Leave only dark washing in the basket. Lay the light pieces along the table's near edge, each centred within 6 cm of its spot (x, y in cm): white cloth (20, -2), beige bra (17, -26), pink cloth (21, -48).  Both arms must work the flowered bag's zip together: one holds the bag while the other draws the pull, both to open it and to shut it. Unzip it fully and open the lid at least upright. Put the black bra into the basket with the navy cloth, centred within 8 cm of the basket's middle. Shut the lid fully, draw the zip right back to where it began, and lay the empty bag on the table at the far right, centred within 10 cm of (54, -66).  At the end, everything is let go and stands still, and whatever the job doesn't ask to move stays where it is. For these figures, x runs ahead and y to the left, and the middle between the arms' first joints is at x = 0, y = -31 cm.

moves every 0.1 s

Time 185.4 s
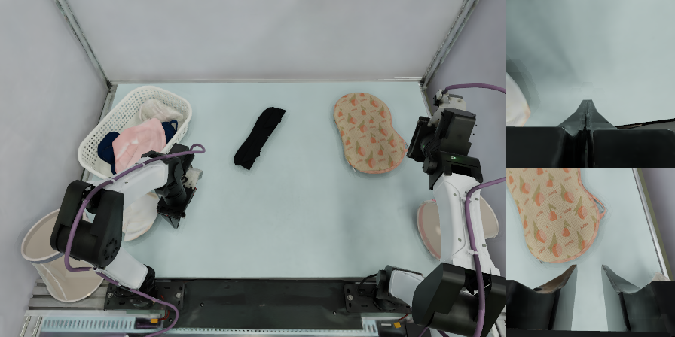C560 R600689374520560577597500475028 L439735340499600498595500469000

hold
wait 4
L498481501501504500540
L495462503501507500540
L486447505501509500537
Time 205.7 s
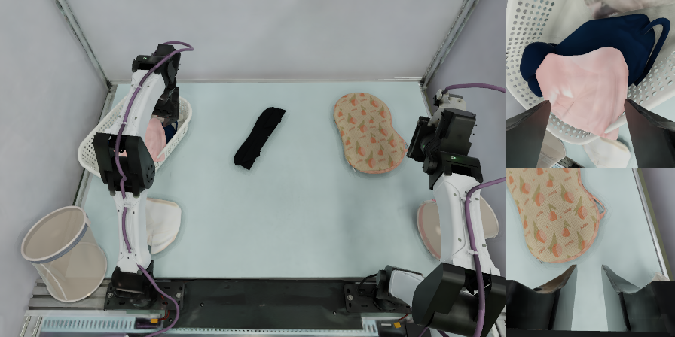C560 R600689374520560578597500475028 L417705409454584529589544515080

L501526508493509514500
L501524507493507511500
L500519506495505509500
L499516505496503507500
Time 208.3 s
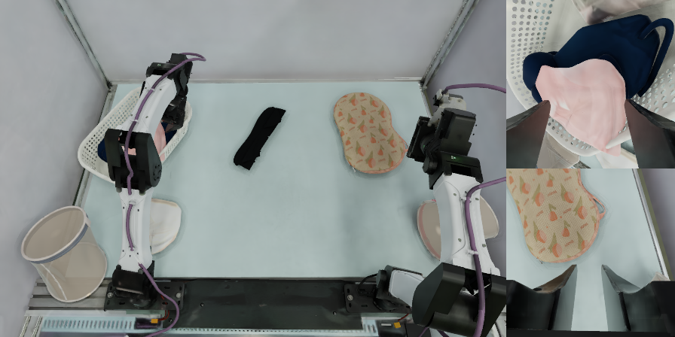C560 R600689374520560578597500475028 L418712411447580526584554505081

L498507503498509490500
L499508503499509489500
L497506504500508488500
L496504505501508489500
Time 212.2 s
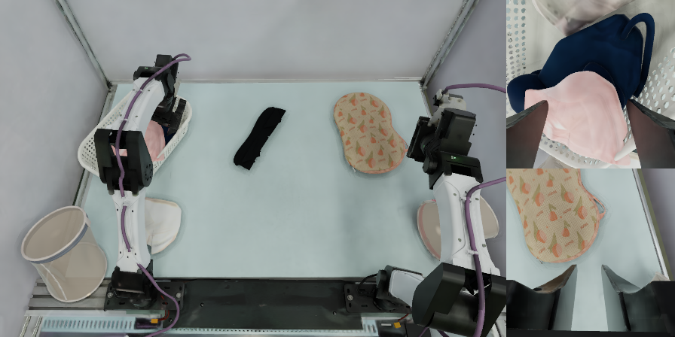C560 R600689374520560578597500475028 L417717412465589528591539487085

L503516496496500498500
L502515496496500498500
L502514496496500499500
L501507498
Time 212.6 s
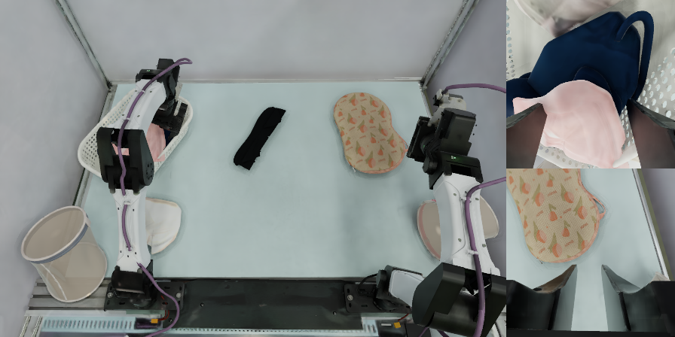C560 R600689374520560578597500475028 L417721411466591525591538486085

hold
L502499499
L502499499
L502499499
L498499500503499501500
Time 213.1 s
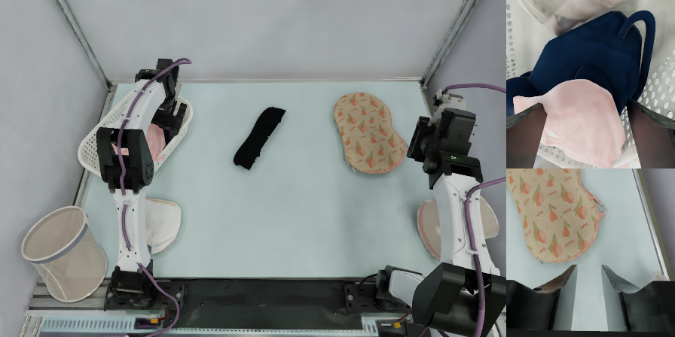C560 R600689374520560578597500475028 L417721411466591525592538486085

L494499501506498503500
L492499503508498504500
L490491506510497509500
L489482510512496513500
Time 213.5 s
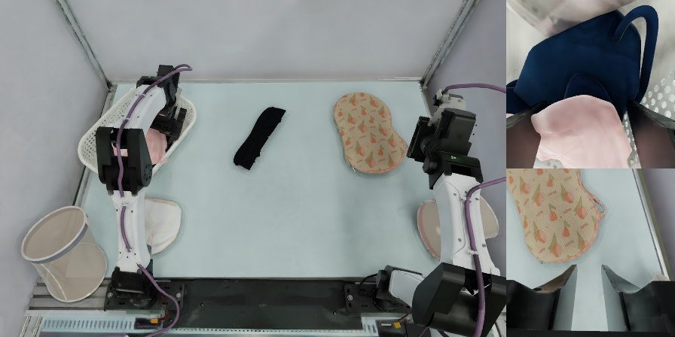C560 R600689374520560578597500475028 L415725410464589526591540488085

L488481510512496515500
L489481508510496513500
L491482507508497510500
L492483506506498508500
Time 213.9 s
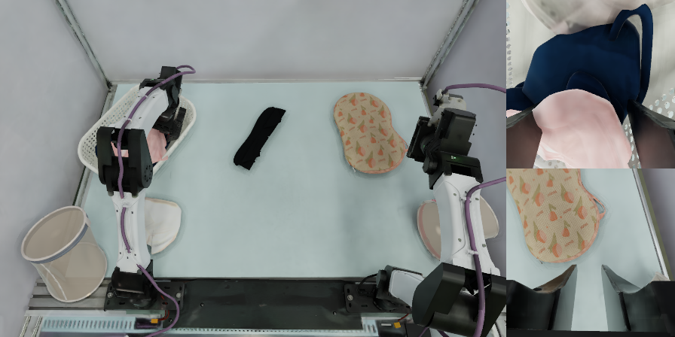C560 R600689374520560578597500475028 L414724411457585529588547492085

L492484505506498507500
L494485505505498506500
L494485504505499505500
L496487503504499504500
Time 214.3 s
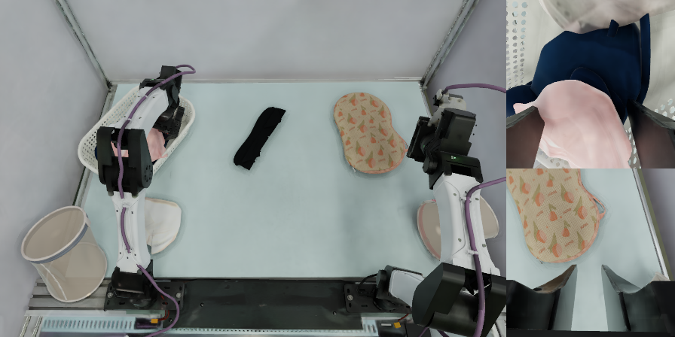C560 R600689374520560578597500475028 L412723412453583530586551495085

L498489502503500503500
L501492501
L503495501
L504497500
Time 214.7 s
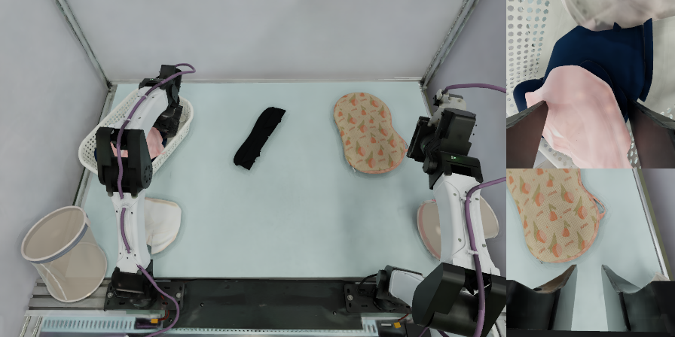C560 R600689374520560578597500475028 L411721412450581531584554496085

L504497500
L504497500
L503497501
L502498501
hold
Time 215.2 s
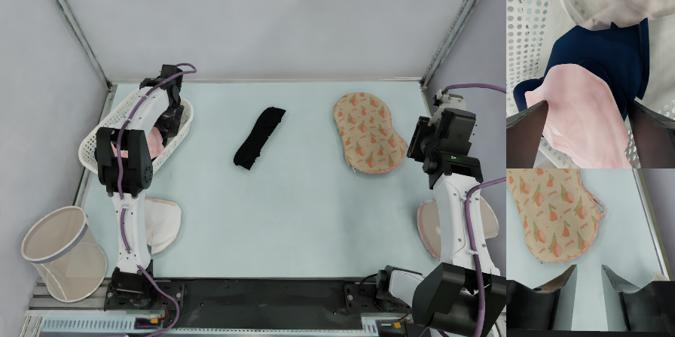C560 R600689374520560578597500475028 L412721412451581532584553496085

hold
hold
L500495502500503492500
L500490504500505486500
L500486506500507481500
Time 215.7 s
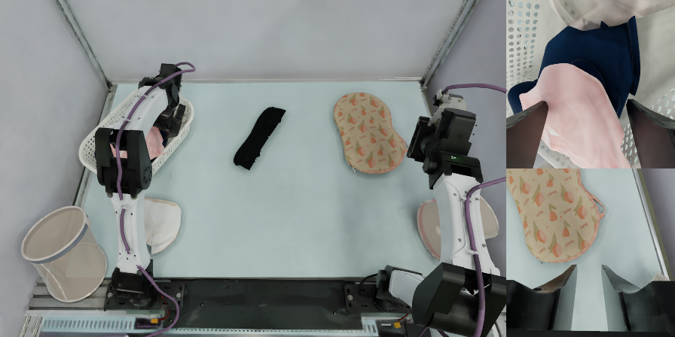C560 R600689374520560578597500475028 L415720412458585533588547491085

L498482508501508478500
L494481510502509478500
L494482510501509477500
L496485510501510477500
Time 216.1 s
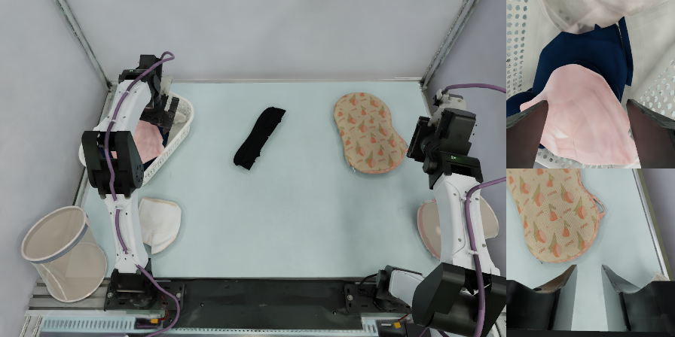C560 R600689374520560578597500475028 L414717413477591534595529486085

L499488511501511477500
L499496509499512477500
L500503508497512477500
L500511506496509483500
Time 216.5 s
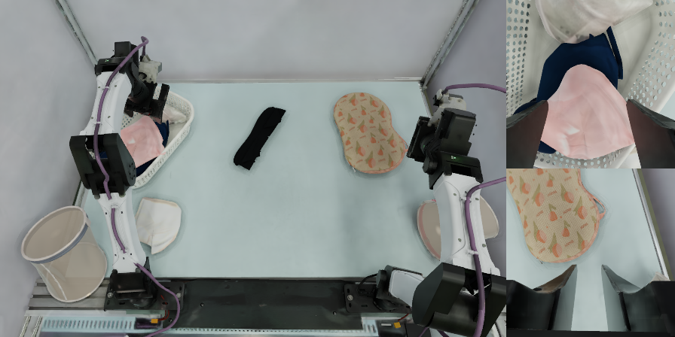C560 R600689374520560578597500475028 L413708417503592539597507477085

L500519503495506489500
L501522499494504494500
L500519502496503496500
L497517504497501498500
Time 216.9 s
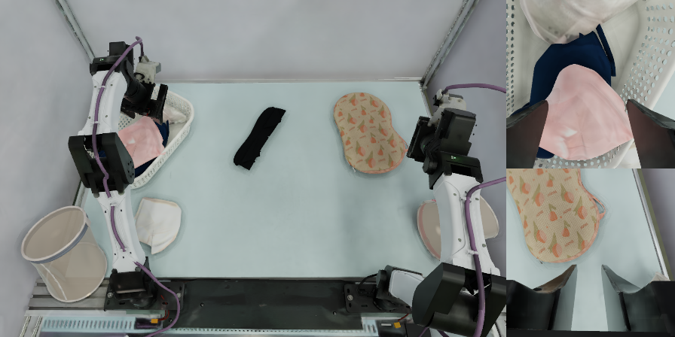C560 R600689374520560578597500475028 L414709416510593536596500473085

L496517506
L495515505
L495509503
L495501503
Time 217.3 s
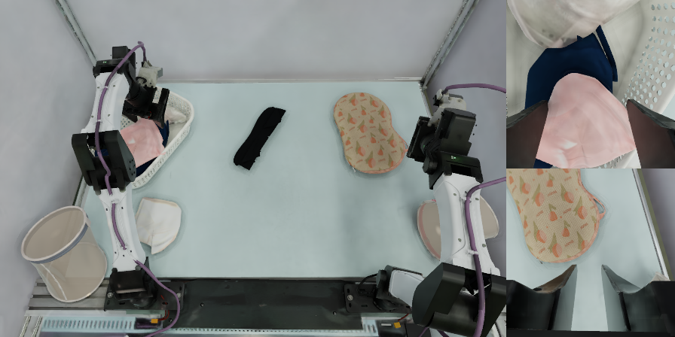C560 R600689374520560578597500475028 L413714416511594532596498473085

L497495503
L499495503
L500497502
L501498501
L501498501
L501498501
L501498501
L501498501
L501498501
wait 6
L499502500
L499505500498500500500
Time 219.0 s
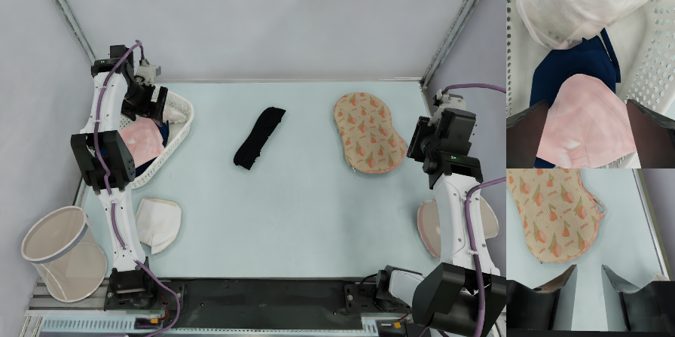C560 R600689374520560578597500475028 L413714417511593534596498473085

L499508499
L500511499496500501500
L500517496494500501500
L500520496493500501500
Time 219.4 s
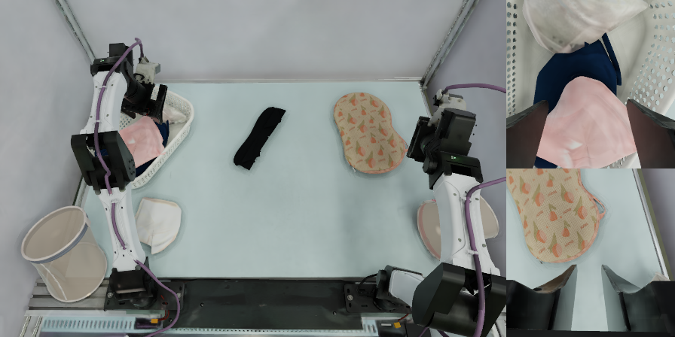C560 R600689374520560578597500475028 L412713419511593536596499473085

L499523494492500501500
L498524493491500502500
L498524493491500502500
L498523493491500502500
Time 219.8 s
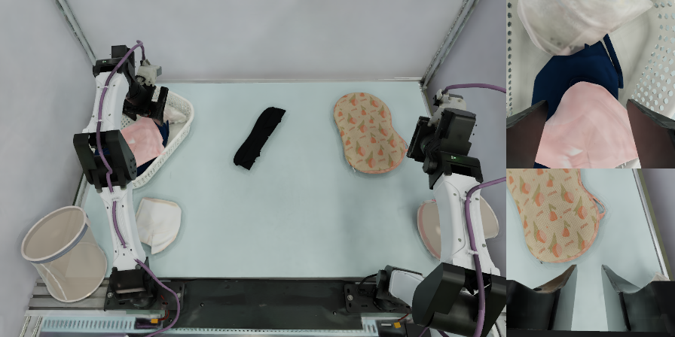C560 R600689374520560578597500475028 L412716419511594533596498473085

L498523492491500502500
L498523492491500502500
L498523491491500503500
L498523492491500503500
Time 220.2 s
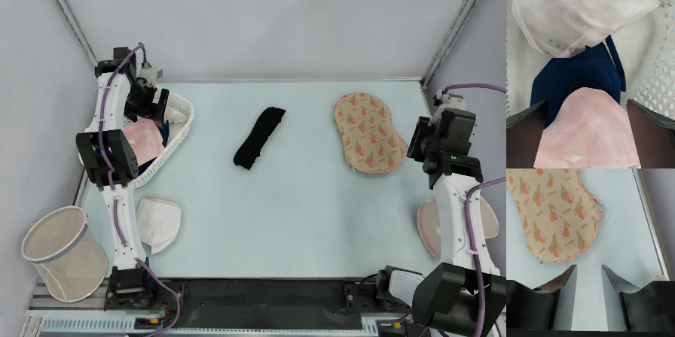C560 R600689374520560578597500475028 L412719419510595530596498474085

L499523491491500503500
L500523492491500503500
L500524491491500502500
L500523491491500502500
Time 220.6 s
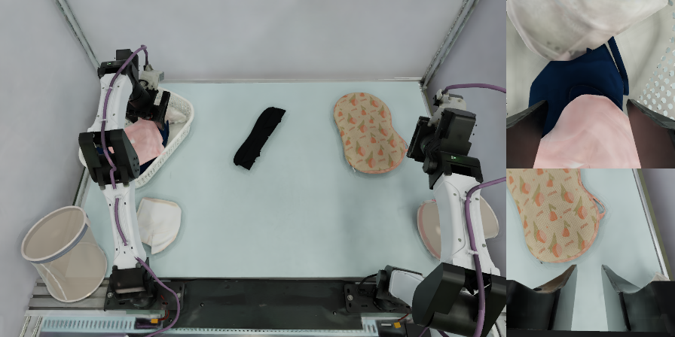C560 R600689374520560578597500475028 L412721419509596528596498474085

L500521491492500502500
L499517491492500502500
L499515491493500502500
L499515491493500502500
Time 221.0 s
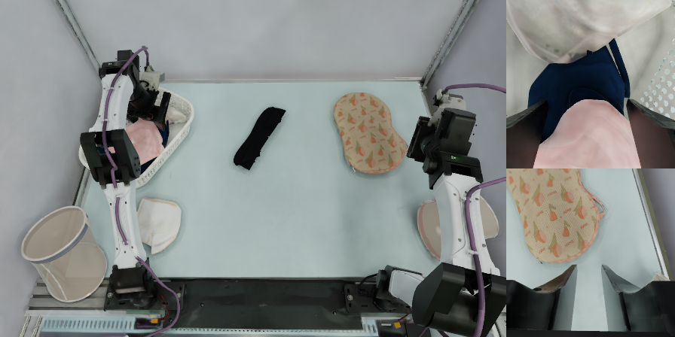C560 R600689374520560578597500475028 L412722419509596527596498474085

L500515490493500502500
L500515490493500502500
L500514490493500502500
L500512491494500501500
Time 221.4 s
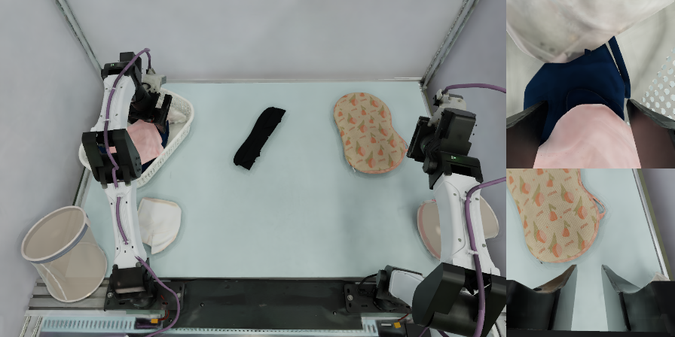C560 R600689374520560578597500475028 L412725418508597523596498474085

L499507494496500501500
L499502497
hold
hold
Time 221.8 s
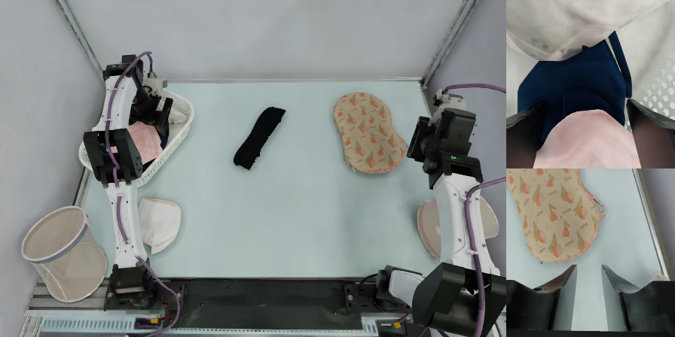C560 R600689374520560578597500475028 L412727417508598521596498474085

hold
hold
hold
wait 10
L500499501501500500494
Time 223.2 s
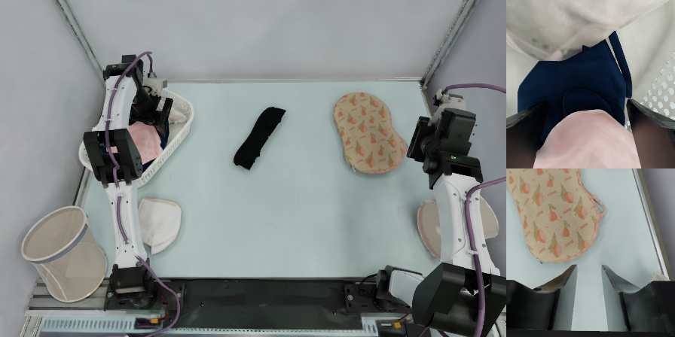C560 R600689374520560578597500475028 L412727417507598520596498474085

L500499501501500500494
L500499501501500500488
L500497501501500500488
L500496501501500500488
